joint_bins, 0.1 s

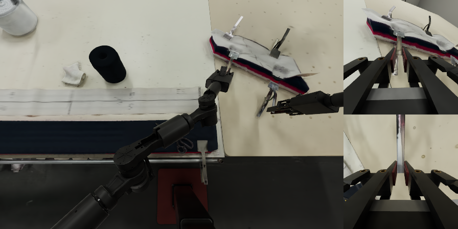R joints -79 47 115 -112 69 112 58, 490 -378 96, 17 16 -97, -37 -90 -22, 15. L joints 12 112 -40 -16 -9 27 -73, 716 -186 92, 69 -50 -53, -40 -87 30, 15. Camera 281 125 742, 29 -2 -96, -1 -100 2

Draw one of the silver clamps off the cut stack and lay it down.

118 129 145 128 144 128 120 0 128 128 128 128 128 128 128 0
